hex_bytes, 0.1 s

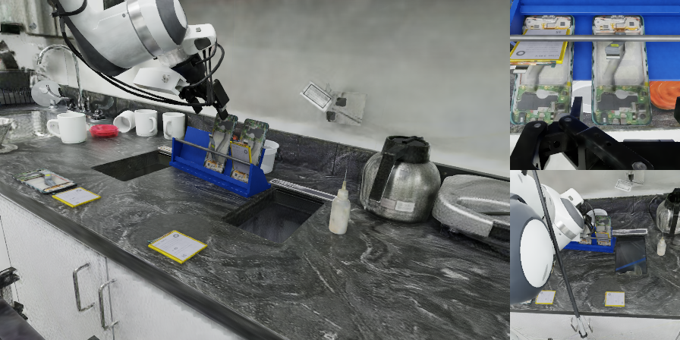R -96 153 801, 36 82 44, -77 0 64, 88. Camera 324, 2 34 94, 100 -7 0

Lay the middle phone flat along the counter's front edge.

8037FC831800800800010
